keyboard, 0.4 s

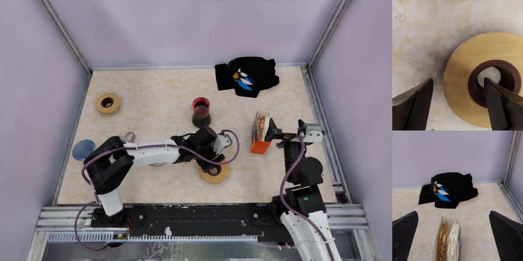R 265 670 401, 5 -19 98, 100 7 -3, 91. L 18 923 377, 52 82 25, 45 0 -89, 63. Camera 955, -3 87 49, 100 4 0

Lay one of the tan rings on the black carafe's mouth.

L> x1
